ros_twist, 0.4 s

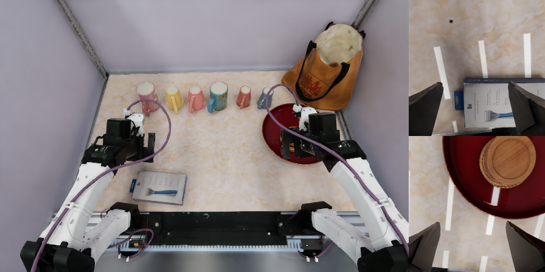R 238 -274 139, 60 8 -80, 14 -99 0, 87. L 231 277 135, 59 -7 -81, -12 -99 -1, 87. Camera -107 17 855, 49 4 -87, 1 -100 -4

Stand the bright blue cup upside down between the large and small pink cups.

right_twist: {linear: {x: 0.000, y: 0.000, z: 0.000}, angular: {x: 0.00, y: 0.00, z: 0.00}}
right_gripper: {position: 0.087}
left_twist: {linear: {x: -0.001, y: 0.001, z: -0.001}, angular: {x: 0.00, y: 0.00, z: 0.00}}
left_gripper: {position: 0.087}
